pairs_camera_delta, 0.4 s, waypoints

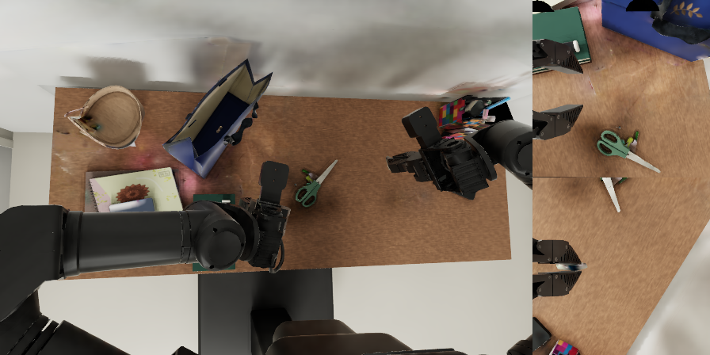R 344 -41 806, -10 -5 99, 86 -50 6, 10. L -13 70 743, -11 -6 99, 97 23 12, 51. Camera 848, 16 -7 -99

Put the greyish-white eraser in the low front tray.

R: position x=+143 y=-18 z=+25 rotation rx=+3.9 ry=+5.9 rz=-20.5 grip=-10 | L: position x=+72 y=-20 z=+24 rotation rx=+0.9 ry=+1.4 rz=+12.5 grip=+1
